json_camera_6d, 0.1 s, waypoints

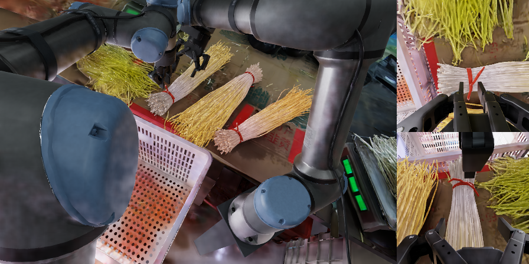R -63 -241 854, -48 80 36, -79 -57 21, 87. L -124 -180 788, -12 49 86, 59 -66 46, 26. Camera 690, 17 -54 -83
{"right": {"position": [-0.063, -0.241, 0.854], "rotation": [-0.378, 0.185, -0.907, -0.794, -0.569, 0.215], "gripper": 0.087}, "left": {"position": [-0.124, -0.180, 0.788], "rotation": [-0.795, -0.569, 0.211, 0.594, -0.660, 0.461], "gripper": 0.026}}

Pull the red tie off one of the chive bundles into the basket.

{"right": {"position": [-0.055, -0.234, 0.858], "rotation": [-0.378, 0.185, -0.907, -0.794, -0.569, 0.215], "gripper": 0.087}, "left": {"position": [-0.119, -0.177, 0.790], "rotation": [-0.795, -0.569, 0.210, 0.594, -0.659, 0.461], "gripper": 0.026}}
